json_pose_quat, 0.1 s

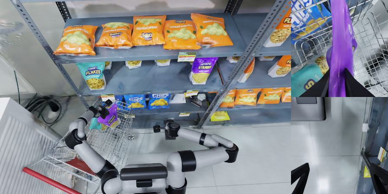R 314 -185 -48, 3 0 -100, 100 -1 3, 89. L 530 272 -128, 29 -29 -91, -72 -70 -1, 18. Camera -93 -9 1124, 52 -2 -86, -6 -100 -1
{"right": {"position": [0.314, -0.185, -0.048], "rotation": [0.011, 0.710, 0.704, 0.009], "gripper": 0.089}, "left": {"position": [0.530, 0.272, -0.128], "rotation": [0.080, 0.900, -0.381, 0.197], "gripper": 0.018}}

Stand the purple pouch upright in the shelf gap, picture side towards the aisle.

{"left": {"position": [0.523, 0.276, -0.128], "rotation": [0.080, 0.903, -0.377, 0.191], "gripper": 0.000}}
